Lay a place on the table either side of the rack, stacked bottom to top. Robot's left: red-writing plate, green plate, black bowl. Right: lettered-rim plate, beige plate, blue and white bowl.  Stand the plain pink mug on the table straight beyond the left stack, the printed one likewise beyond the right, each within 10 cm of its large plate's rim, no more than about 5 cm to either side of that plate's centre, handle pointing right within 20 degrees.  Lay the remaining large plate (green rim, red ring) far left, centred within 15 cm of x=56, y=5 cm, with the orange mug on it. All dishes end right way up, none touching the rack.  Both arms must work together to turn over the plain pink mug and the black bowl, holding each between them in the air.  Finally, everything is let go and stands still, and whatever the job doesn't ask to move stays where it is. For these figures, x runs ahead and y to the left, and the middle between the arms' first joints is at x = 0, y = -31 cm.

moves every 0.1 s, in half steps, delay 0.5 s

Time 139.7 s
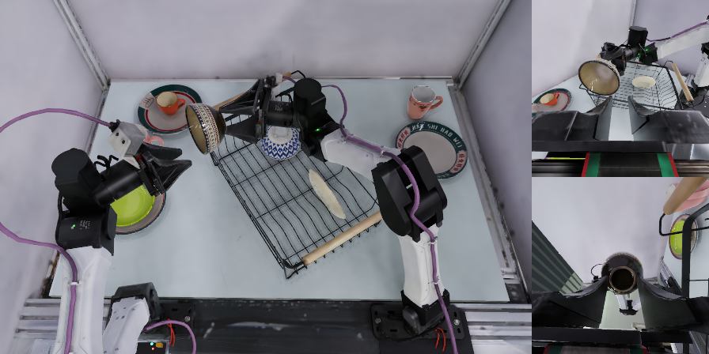C559 R473670387401499515497598482056 L458661357577505564564492423030

R503494501
R503494501
R503494501
R502494499
R502494499
R502494499
R502494499 L513502520502496499500
R502494499 L525504541501490497500
R502496499 L543510551498492497500
R502496499 L548516558494492494500
L540516553494492494500
L534510543498492497500
L523504530501494497500
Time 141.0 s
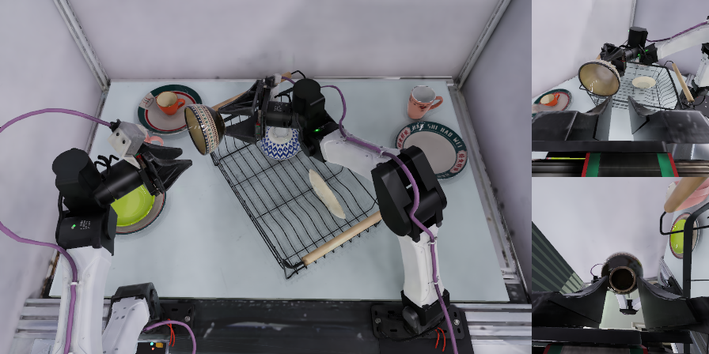C559 R473670387401499515497598482056 L460661358577504563563493423030

L519496519502496496500
L510494513
L505494508
L501492506
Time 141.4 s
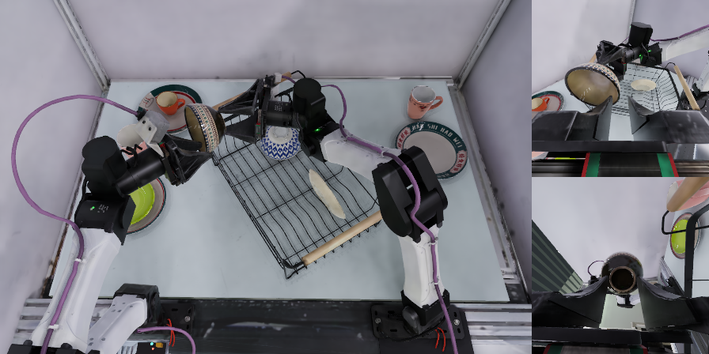C559 R473669386401499515496598483056 L468666366577508563564487424030

L502494503
L502494503
L503496501
L503498501502502499470
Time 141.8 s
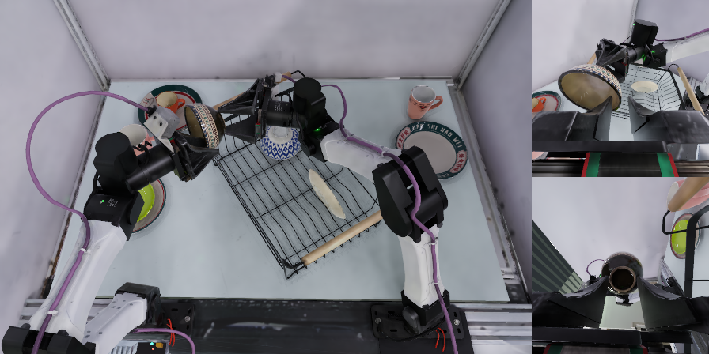C559 R473669386401499515496598483056 L470667367577508564564486424030

L502500499500502500470
L500502500500500500480
L500502500500500500494
L500500500500500500494
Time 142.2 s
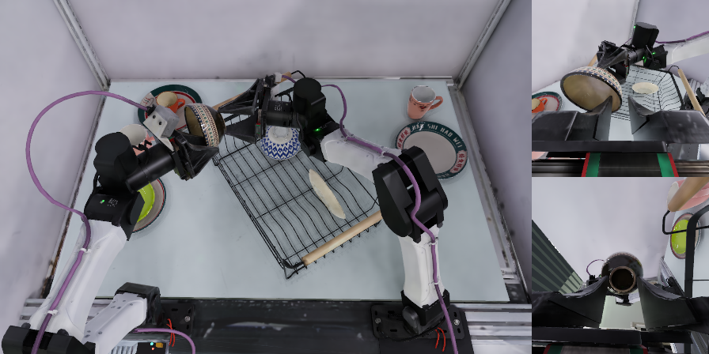C559 R473669386401499515496598483056 L471666368577506564564487425026

L500500500500500500494
hold
hold
hold
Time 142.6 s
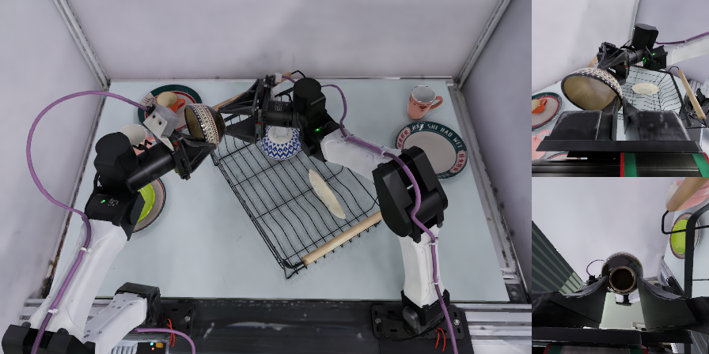C559 R473669386401499515497598482056 L471666368576506564564487425007

hold
R500500500501500502514
R500500500501500502511
R500500500501500502511
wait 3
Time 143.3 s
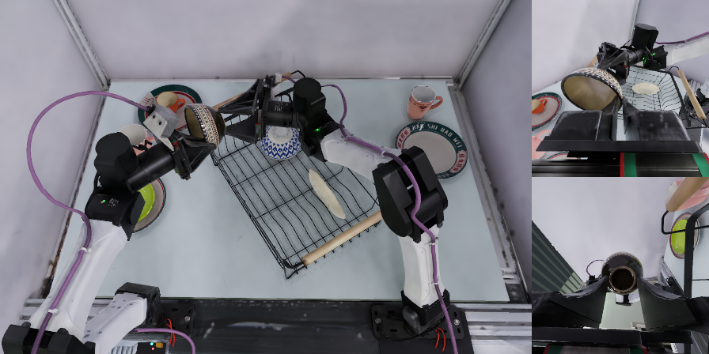C559 R473669386401499515497598482056 L471666368576506564564487425007

R516506511499498498500
R537508522499496498500
R567522524496496493500 L501508497498502504494
R593536529494496487500 L500518496493502504494
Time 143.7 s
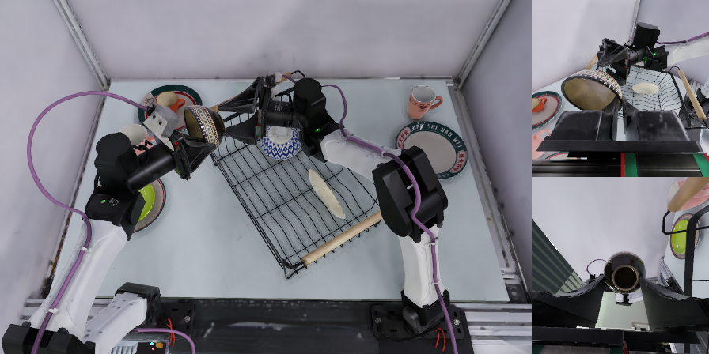C559 R473669386401499515496599483067 L471666368576507565565486425006

R599556507495494470500 L480534487486498518494
R591570479499488453500 L463544478478498533494
R575574451506484445493 L438552472474496549494
R571578437508482441493 L418542471476494560494
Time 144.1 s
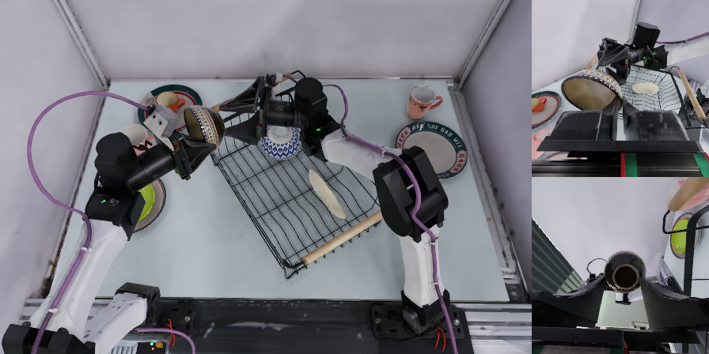C559 R476668387401498514496599485067 L471667368576508564565485425006

R575580432511480439491 L401544477479494569494
R584580434513480438495 L392560473476498576494
R599576432517478433493 L384576476470502580494
R609574425518478427495 L378582477468506581494
